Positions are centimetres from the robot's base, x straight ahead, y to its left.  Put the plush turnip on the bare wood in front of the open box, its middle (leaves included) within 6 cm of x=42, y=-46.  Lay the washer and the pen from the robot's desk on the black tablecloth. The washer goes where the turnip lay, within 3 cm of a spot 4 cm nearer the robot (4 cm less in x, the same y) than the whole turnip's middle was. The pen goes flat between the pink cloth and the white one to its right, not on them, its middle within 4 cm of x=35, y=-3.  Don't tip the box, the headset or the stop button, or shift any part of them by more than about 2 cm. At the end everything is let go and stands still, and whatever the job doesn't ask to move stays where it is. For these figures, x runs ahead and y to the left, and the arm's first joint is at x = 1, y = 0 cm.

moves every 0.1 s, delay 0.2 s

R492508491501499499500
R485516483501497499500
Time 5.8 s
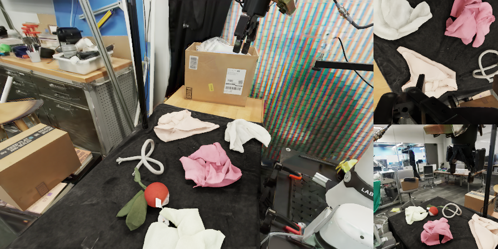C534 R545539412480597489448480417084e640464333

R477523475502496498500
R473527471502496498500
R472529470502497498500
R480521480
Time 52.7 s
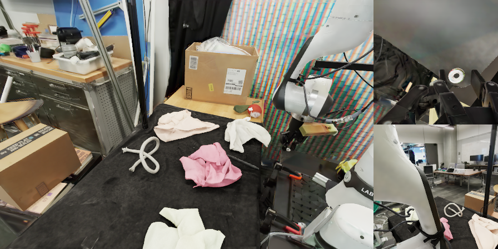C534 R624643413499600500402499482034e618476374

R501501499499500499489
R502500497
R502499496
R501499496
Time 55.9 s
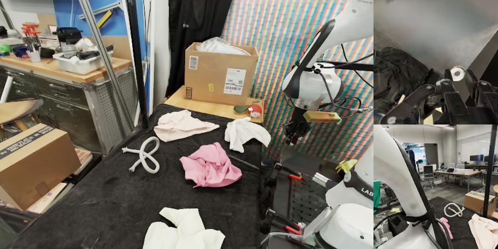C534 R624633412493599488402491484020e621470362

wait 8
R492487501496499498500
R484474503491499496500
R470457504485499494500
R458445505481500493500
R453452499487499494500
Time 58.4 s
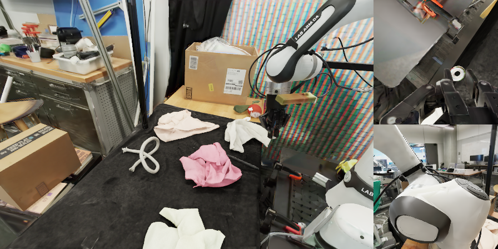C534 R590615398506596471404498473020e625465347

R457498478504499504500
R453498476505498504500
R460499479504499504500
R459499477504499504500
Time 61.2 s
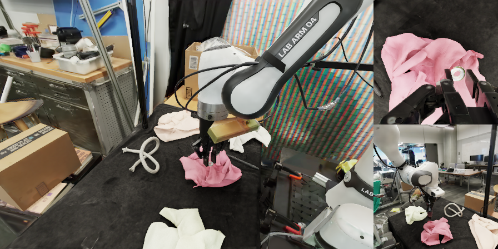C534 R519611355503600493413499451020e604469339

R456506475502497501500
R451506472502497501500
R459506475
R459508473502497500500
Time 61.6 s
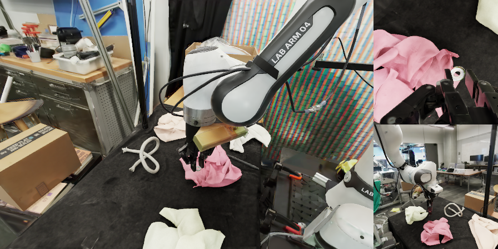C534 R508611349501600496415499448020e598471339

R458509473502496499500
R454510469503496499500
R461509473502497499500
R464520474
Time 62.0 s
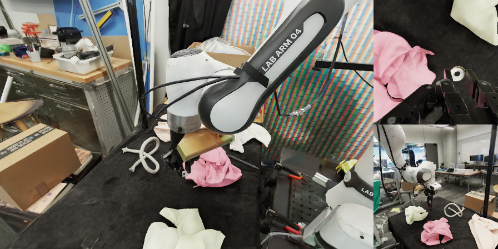C534 R498611344500600499417499444020e592474338

R466529476
R465536476500499499500
R470532479
R474534482
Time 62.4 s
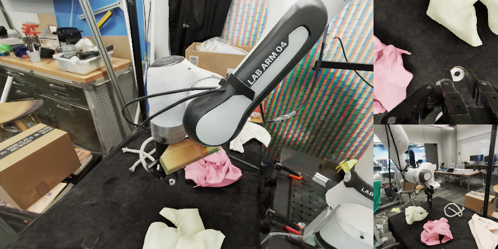C534 R490615338500600500418500443020e584479337

R478533485
R481531487
R482529487
R484523488
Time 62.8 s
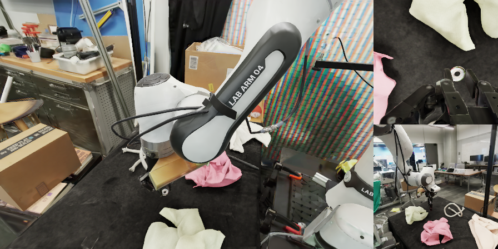C534 R486623336502600500418501443020e577484337

R486520489
R488518490
R489517491
R490517491
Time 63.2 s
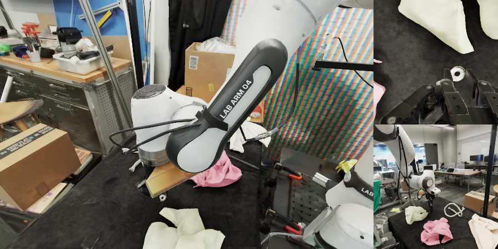C534 R484628335502600500418501443020e574488337

R491517491
R491517491
R491515491
R491512491
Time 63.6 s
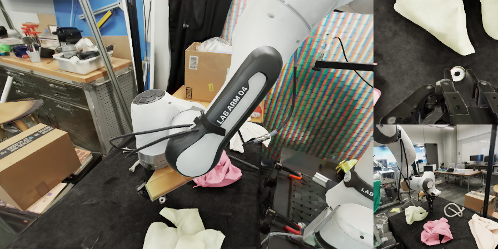C534 R484631335502600500418501443020e572489337

R491510491
R491508491
R491507491
R493507492
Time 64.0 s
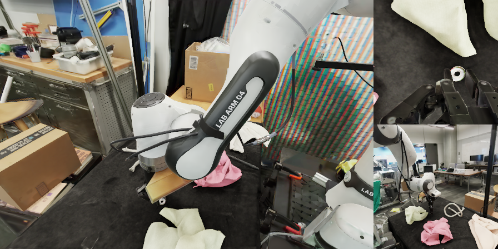C534 R483632335501600500418501443020e571490337

R495505495
R497503498
hold
hold
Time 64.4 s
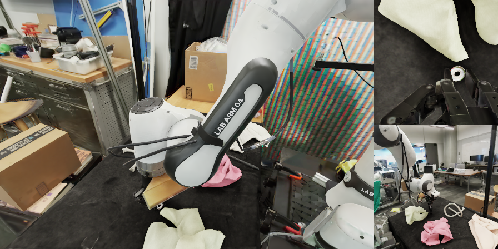C534 R482634333500600500418500442020e570491336

R501498501
R502498500
R502499499
R502499499
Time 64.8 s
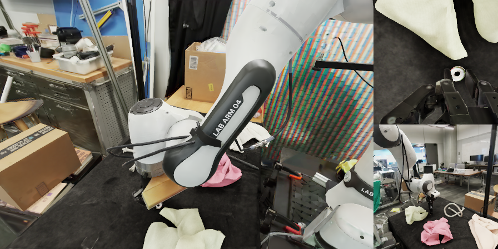C534 R481634333500600500418500443020e570492336

R502499499
R502499499
R502499499
R502499499
R502499499499500500518
R502499499500500500518
R502499499500500500515
R502499499500500500505
R502499499
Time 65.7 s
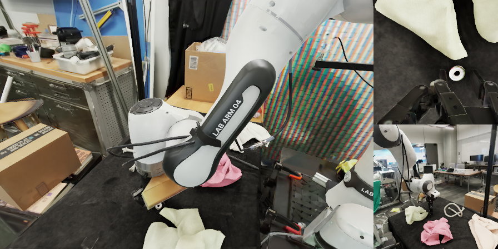C534 R481634333500600500418500443036e570492336

R501498499
R501498499
R501498499
hold
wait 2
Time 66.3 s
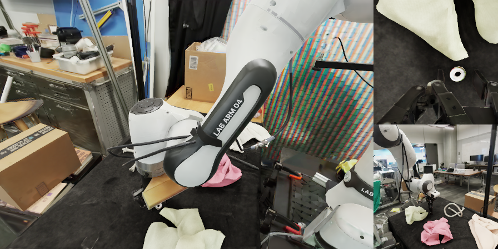C534 R482634333500600500418500443038e570492336

R499487500
R499474500
R502455499500500499518
R508440497500500498518
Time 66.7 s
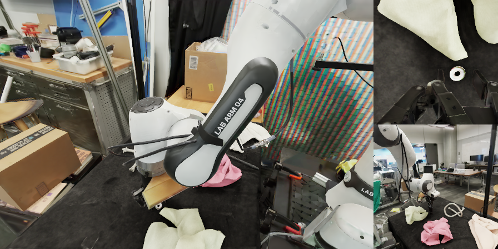C534 R481633333499600500418500443038e571490336

R514431495500499498540
R519427494500499498533
R518448496500499497524
R516470498500499497515
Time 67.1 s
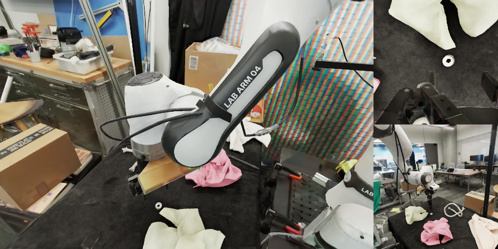C534 R481614331498600500418498443069e579483335

R511491500500499497506
R508502501500499497500
R505505501500499497500
R503503501
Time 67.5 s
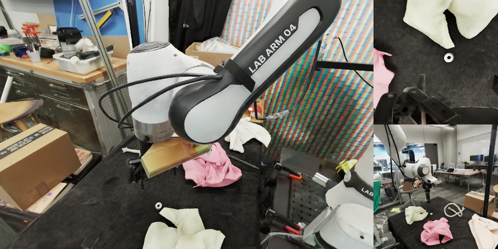C534 R484606331498600500418499443084e586477334

R501502501
hold
R498501501
R497500501
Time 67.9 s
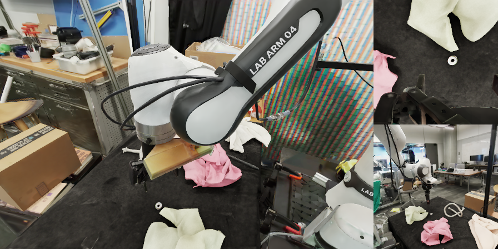C534 R486606331500600500418500443084e586477334

R496500501
R496500501
R497501501
R498501501
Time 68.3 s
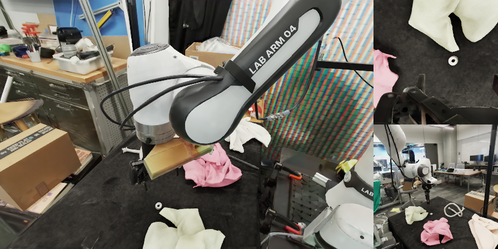C534 R485606331500600500418500442084e586477334

hold
hold
hold
hold
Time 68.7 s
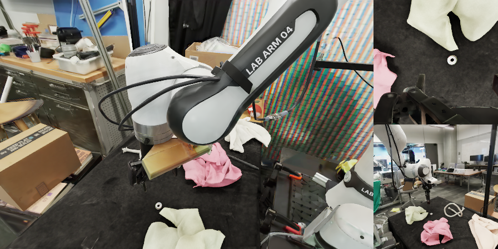C534 R485607331500600500418500442084e585478334

hold
R498496507500505500500
R496493514500509500500
R492488524500516500490
R489485531500522500490
R487483535500526500488
R486482537500527500495
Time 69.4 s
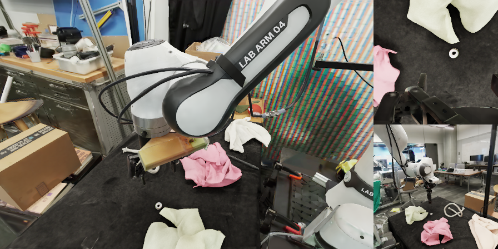C534 R483604337500600500412500452073e585478335

R485485537500527500490
R485488536500528500494
R484492536500528500492
R484495535501528500500
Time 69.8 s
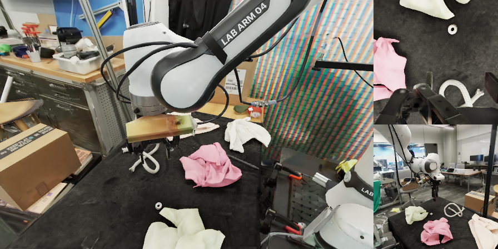C534 R479598349500600500403500475062e585478337

R483498535501528499494
R483500535500528499500
R482503536500528499495
R482505537500529500500
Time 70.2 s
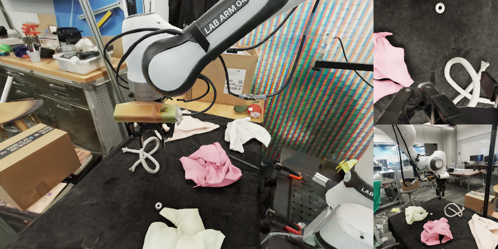C534 R475596360500600500400500502055e582481340

R482506536500528500495
R484506533500525500500
R486505526500521499500
R488506522501517499500
